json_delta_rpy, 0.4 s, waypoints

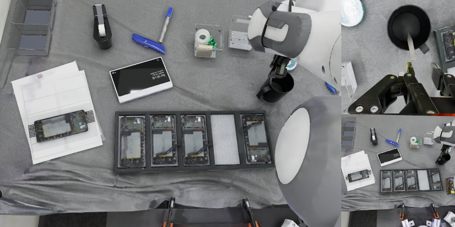R 568 -176 176, -2 -7 -100, -96 29 0, 31. Camera 154 182 899, 35 -7 -93, -1 -100 7

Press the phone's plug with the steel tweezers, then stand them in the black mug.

{"arm": {"position": {"x": 5.0, "y": -10.2, "z": -35.3}, "rotation": {"roll": -0.4, "pitch": 0.2, "yaw": 3.4}, "grip": 0.37}}
